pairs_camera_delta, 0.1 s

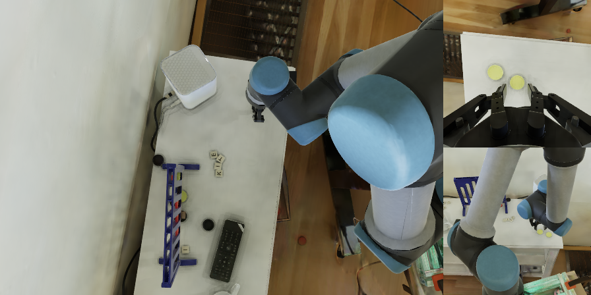R 95 -125 1059, 0 7 100, -3 100 -7, 40. Camera 1088, 0 -7 -100

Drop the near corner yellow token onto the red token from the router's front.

position x=+1 y=+1 z=+13 rotation rx=+0.1 ry=-0.2 rz=+0.0
